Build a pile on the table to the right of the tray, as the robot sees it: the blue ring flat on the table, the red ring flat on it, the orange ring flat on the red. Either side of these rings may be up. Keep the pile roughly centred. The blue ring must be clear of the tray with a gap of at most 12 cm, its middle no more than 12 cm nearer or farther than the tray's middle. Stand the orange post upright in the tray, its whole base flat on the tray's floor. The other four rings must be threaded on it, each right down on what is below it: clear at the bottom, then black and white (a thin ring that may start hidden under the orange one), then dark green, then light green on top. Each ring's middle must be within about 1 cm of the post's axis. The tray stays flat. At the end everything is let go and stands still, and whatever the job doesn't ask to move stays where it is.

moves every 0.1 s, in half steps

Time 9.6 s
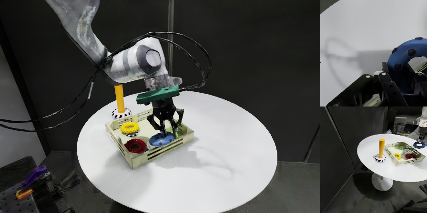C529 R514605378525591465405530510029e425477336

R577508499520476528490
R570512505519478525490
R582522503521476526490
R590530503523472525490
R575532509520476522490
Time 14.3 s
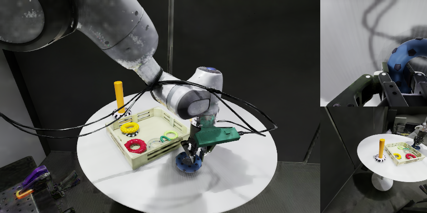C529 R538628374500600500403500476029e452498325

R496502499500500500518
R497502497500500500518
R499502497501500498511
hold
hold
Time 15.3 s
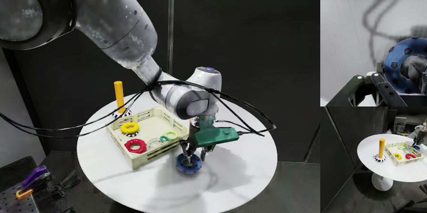C529 R538628374500600500403500476047e451497325

hold
R496486501
R490472503
R465448509500492500500
R442430516499484502500
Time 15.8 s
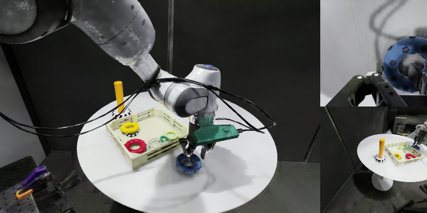C529 R537625374502600500403502475047e449495325

R420430523499476502500
R406434527499470504500
R402444526499466504500
R402458528499466502500
R403468530499464502500
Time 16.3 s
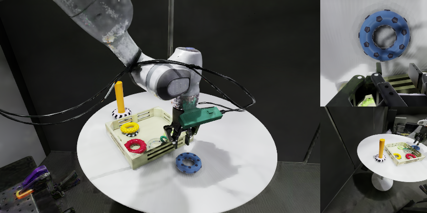C529 R521615380500600501409500459047e441484324

R406476533498464499500
R409482538498464499500
R412484542498464499500
R414486542499464497500
R416486543499464497500
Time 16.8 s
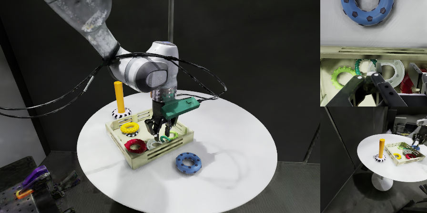C529 R504612388499600501419499441047e433477324

R418488542499464497500
R425488540499466497500
R432490538499468496500
R442492533499470496500
R452494528499474496500
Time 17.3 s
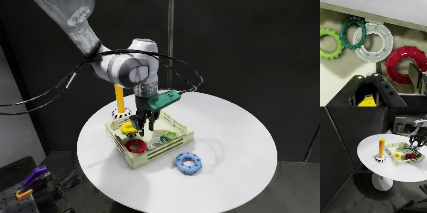C529 R489612395499600501431499428047e428474326

R467494523499478497500
R476498519499482497500
R485502518501484498500
R488504517501486496500
R490506516501488496500
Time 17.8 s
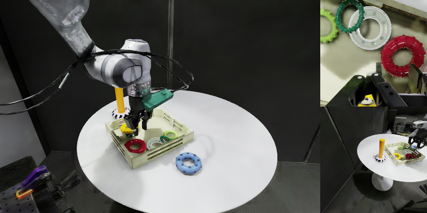C529 R483613397499600501437500422047e426473327

R492504516499488497500
R497508514499490497500
R503510516501492498500
R506512513501494498500
R508512513501494498500
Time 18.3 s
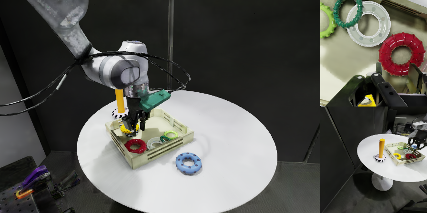C529 R481614397499600500439499421047e426473327

R510510514501494498500
R510508514
R512508515
R512508515
R512508515
R510508514
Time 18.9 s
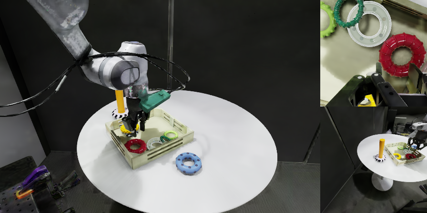C529 R481614398500600500440500420047e426473327

R510506514
R508502513
R505500510
R501500504
hold
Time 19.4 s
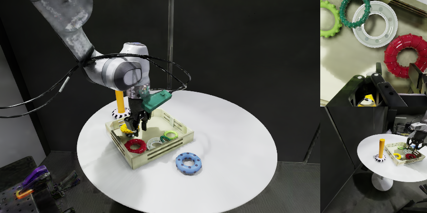C529 R483615399500600501441501419047e428475328

R496498499
R497498497
R497498497
R497498497
R497498497
R499498496
R499498496
R499498496
R499498496
R499498496
R499498496
R499498496
R499496497
R501496498
hold
R501510498
R500524500
R498542499
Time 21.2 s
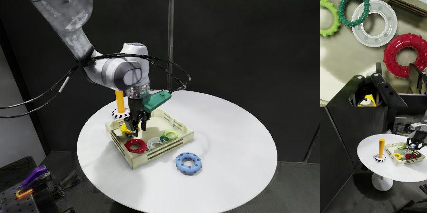C529 R482616399500600500442500419047e428475328

R498556499
R499564502
R501554509
R504548514505504498500
R507542517506504496500
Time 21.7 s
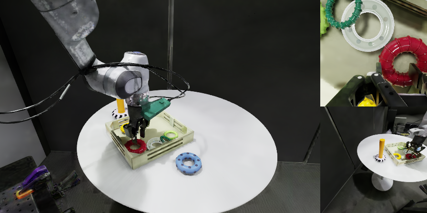C529 R481622397498600498442497419047e431478329

R509538518506504496500
R509536518506504496500
R509534518505502498500
R509534518505502498500
R509536516505502498500
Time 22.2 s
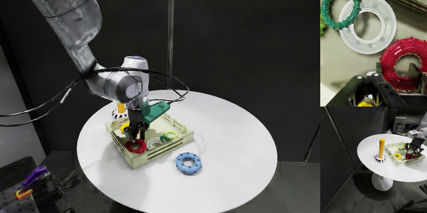C529 R481626397498600498442498419047e433480331

R509532516506504496500
R509528516504504495500
R507522517504504495500
R507518517505502498500
R507516517505502498500
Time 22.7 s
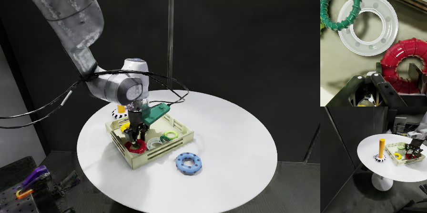C529 R481628398499600499442498419047e434481332

R507516515505502498500
R506516513
R504512508
R502506505
hold
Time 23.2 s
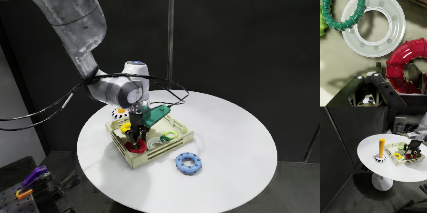C529 R482630399499600501441500419047e435483333

hold
hold
hold
hold
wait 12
R499498497500500500460
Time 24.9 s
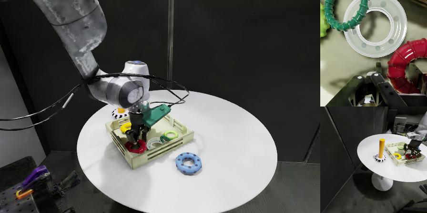C529 R483630400500600501441501419045e435483333

R497500497500500500460
R497500497500500500460
R497500497500500500466
R499500497500500500472
R499500497500500500472
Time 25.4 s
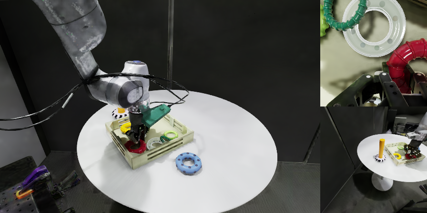C529 R482630399500600501441500419028e435482333

R500500500500502500472
hold
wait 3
R503484499
R505468498
R523438495
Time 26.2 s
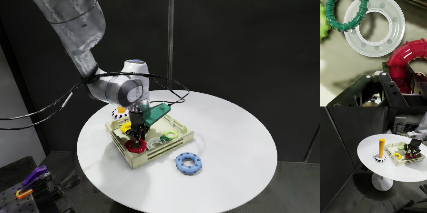C529 R483628399501600501441501420028e434481332

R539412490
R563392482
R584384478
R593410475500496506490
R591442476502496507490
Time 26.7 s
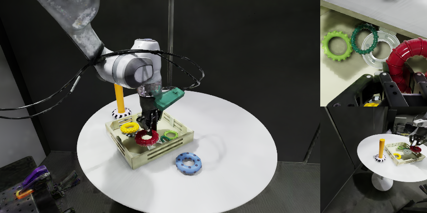C529 R497610394504600499439502421023e430475326

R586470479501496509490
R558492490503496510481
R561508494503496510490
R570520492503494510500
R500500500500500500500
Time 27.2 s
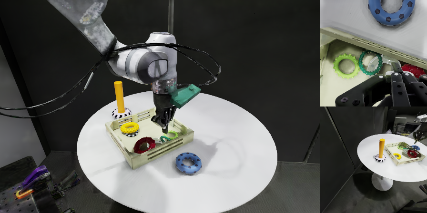C529 R508606389504600499439502420000e432476323

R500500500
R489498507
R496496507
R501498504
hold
